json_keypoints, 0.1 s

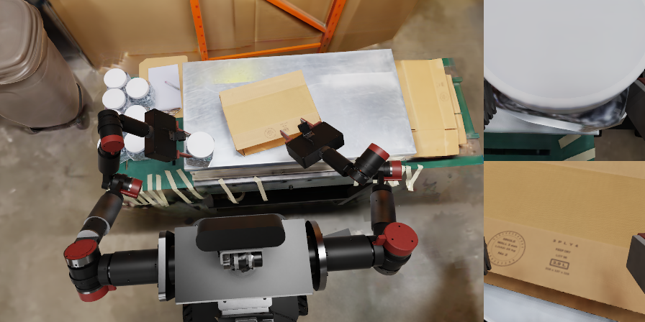R 391 -190 337, 72 38 -57, 47 -88 0, 70. L 374 156 288, 1 -55 -83, -100 -2 0, 67. Camera -6 -3 1303, 29 -2 -96, -7 -100 0
{"right": {"points": [304.4, -235.9, 405.5, 370.2, -150.2, 336.6, 412.3, -229.8, 336.7]}, "left": {"points": [373.0, 223.0, 388.1, 330.7, 155.6, 288.3, 417.5, 157.4, 288.1]}}

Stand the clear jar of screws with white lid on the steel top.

{"right": {"points": [294.7, -175.9, 407.9, 357.3, -87.3, 339.7, 402.9, -164.9, 340.1]}, "left": {"points": [371.9, 241.1, 372.4, 338.1, 164.7, 279.4, 407.9, 166.1, 279.1]}}
